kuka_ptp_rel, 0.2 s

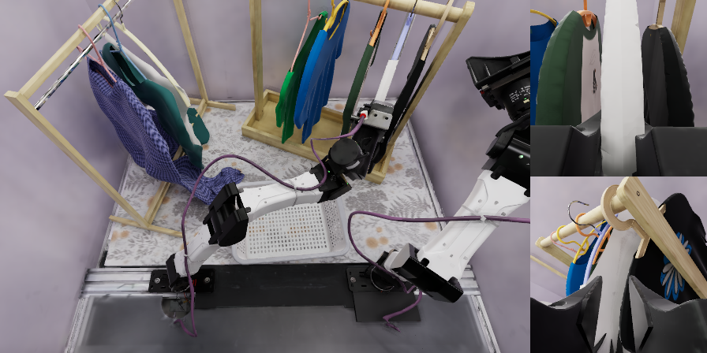R joints -40 70 110 -34 -40 45, 285 -377 564, 100 1 8, 6 -76 -65, 29. L joints -70 129 121 39 -43 19, 330 -232 416, 85 -35 38, -40 -92 4, 9. Camera -191 30 943, 52 2 -86, 0 -100 -2

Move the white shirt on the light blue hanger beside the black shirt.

R: GRIP(29.7)
L: PTP_REL {A1 0.39, A2 0.83, A3 0.34, A4 0.20, A5 0.34, A6 -0.28}
L: GRIP(0.0)
